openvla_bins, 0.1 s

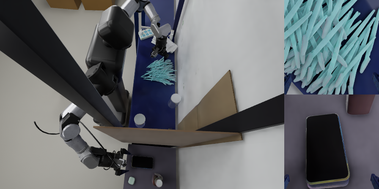R -90 483 982, 79 35 51, -19 92 -35, 103. L 160 -329 1272, 0 55 84, -75 -56 37, 102. Camera 1176, 0 -39 -92

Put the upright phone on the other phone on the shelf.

123 126 126 128 131 129 254 128 128 128 128 128 128 255
